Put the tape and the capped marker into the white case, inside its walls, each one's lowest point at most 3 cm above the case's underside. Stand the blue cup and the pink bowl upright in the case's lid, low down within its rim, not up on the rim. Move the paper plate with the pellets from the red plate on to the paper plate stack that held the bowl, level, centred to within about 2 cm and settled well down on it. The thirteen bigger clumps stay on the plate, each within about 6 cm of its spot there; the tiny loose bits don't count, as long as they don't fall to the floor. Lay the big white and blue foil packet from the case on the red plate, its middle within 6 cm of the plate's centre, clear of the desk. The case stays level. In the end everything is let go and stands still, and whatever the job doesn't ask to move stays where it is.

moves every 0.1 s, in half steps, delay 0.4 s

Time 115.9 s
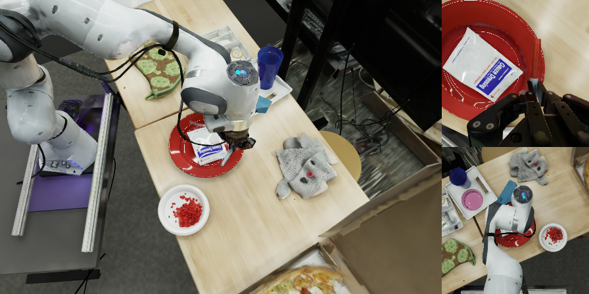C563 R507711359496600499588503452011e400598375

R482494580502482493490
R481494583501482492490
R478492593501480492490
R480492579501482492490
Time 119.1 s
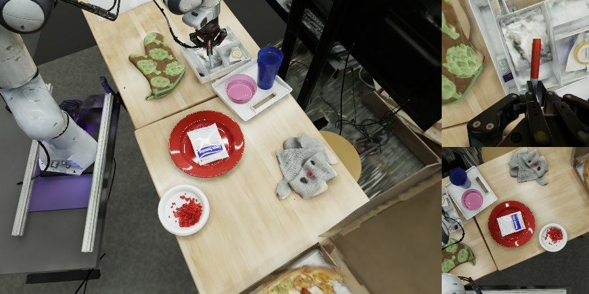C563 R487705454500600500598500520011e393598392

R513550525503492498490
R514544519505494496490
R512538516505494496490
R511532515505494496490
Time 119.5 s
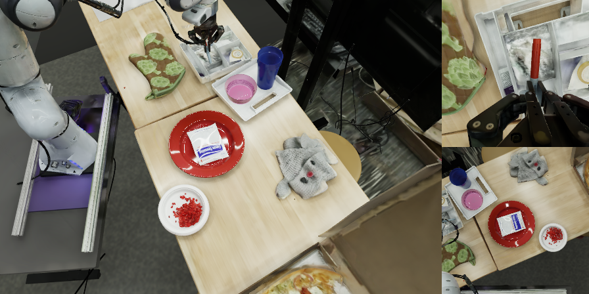C563 R485711459498600498597502523011e396600395

R509524513505494496490
R509522513505494496490
R509522513505494496490
R509524513505494496490
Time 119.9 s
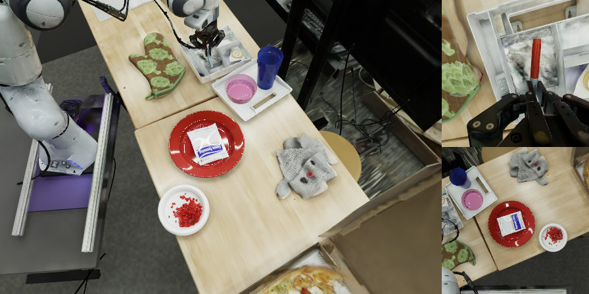C563 R486716459498600498597503524011e398601397

R507526512506494495490
R507522512506494495490
R505516511506494495490
R504510509505494496490
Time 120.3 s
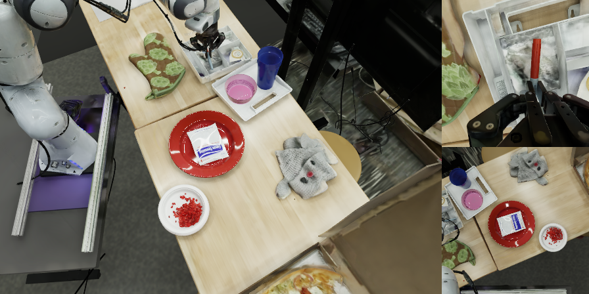C563 R486718459498600497597503524011e399602398

R504508509505494496490
R504506509505494496490
R504506509505494496490
R501506509505496496490
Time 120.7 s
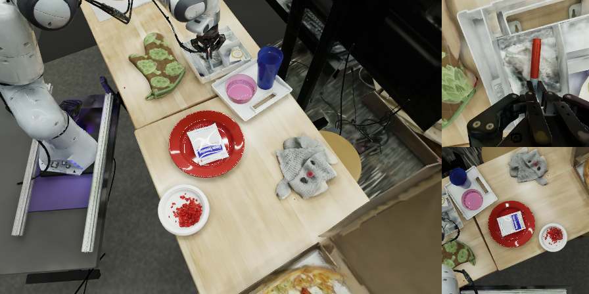C563 R486721460498600498597502524011e400603398

R499506506
R498504504
hold
hold
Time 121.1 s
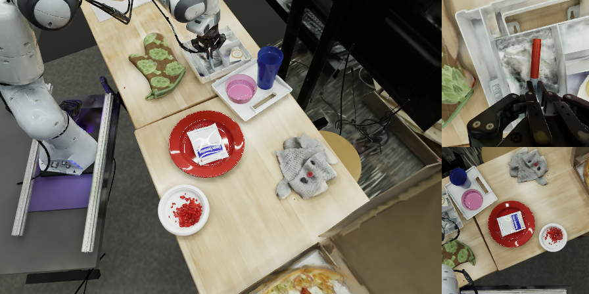C563 R487721460499600499597501525011e400603398

hold
hold
R500478500501500502515
R500458500501500502515
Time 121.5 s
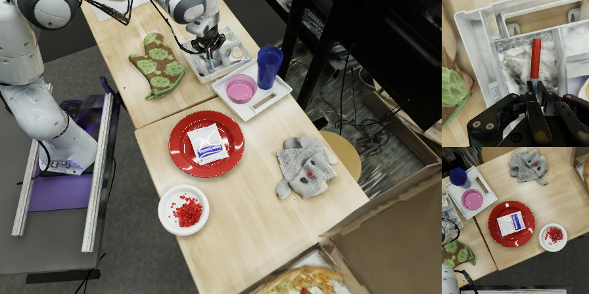C563 R487722461500600499596500526011e400603399

R497424500501500502515
R493394498500500503505
R475376486498500504518
R462368478498500504518
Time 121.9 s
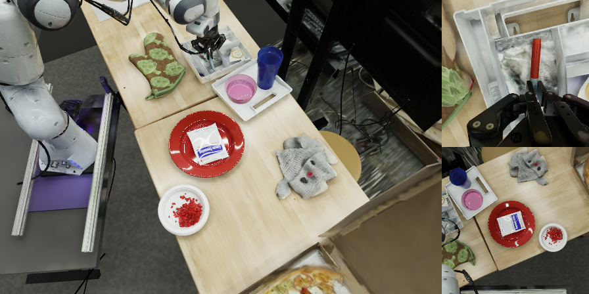C563 R487721461501600500596499527020e399602398

R453382470498500504531
R448396466498502504521
R456434470496502505512
R465466476496502505500
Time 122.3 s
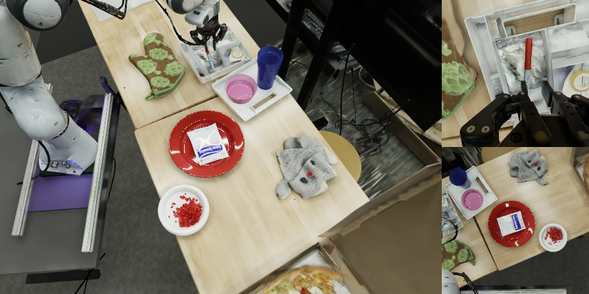C563 R487707461502600501596498527039e395599394

R475488483496502505500
R481500487496502505500
R485502489496502505500
R486498491
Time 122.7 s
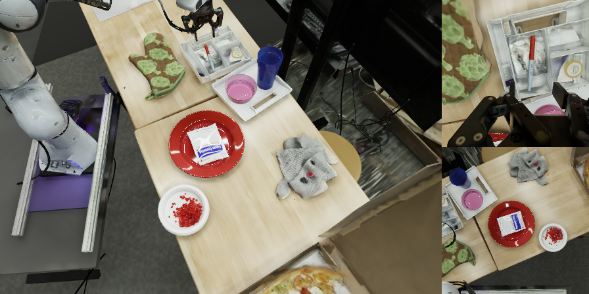C563 R483694458502600501596498527060e389596390

R490496493
R492494496
R496494498
R497494500
